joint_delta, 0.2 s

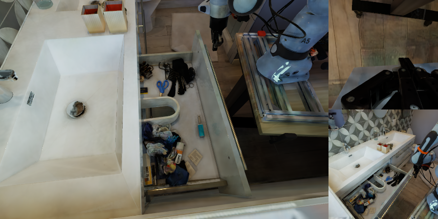R joints -48 1 24 -169 -1 160 -29, 250 -112 -101, -17 6 -98, -12 99 8, 1. Camera 473 512 435, 2 -45 -89, -100 -5 0

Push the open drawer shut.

R578606387539234563716499
